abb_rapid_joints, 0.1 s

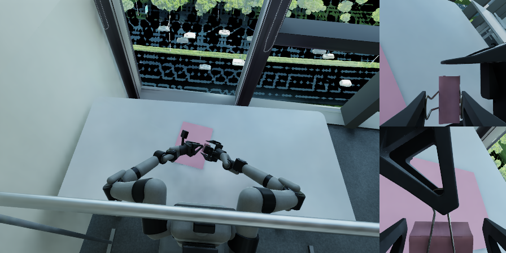R joints -32 53 -64 -108 9 -1 -4, 452 -22 116, 53 73 -43, 82 -31 49, 71. L joints -21 50 -49 -107 76 10 -19, 455 10 127, 44 -86 -25, -58 -49 66, 33. Camera -108 45 1259, 52 2 -85, 8 -100 2
T_ROB_R: MoveAbsJ [-32.4,52.7,-63.9,-107.9,9.4,-0.9,-3.6], vmax, fine, tool0;
T_ROB_R: g_MoveTo 71.5;
T_ROB_L: MoveAbsJ [-21.3,50.1,-48.7,-107.3,75.8,10.2,-18.7], vmax, fine, tool0;
T_ROB_L: g_MoveTo 32.6;

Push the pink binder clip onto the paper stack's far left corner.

T_ROB_R: g_MoveTo 72.3;
T_ROB_L: MoveAbsJ [-22.5,56.3,-47.0,-109.8,79.4,10.6,-22.0], vmax, fine, tool0;
T_ROB_L: g_MoveTo 27.4;
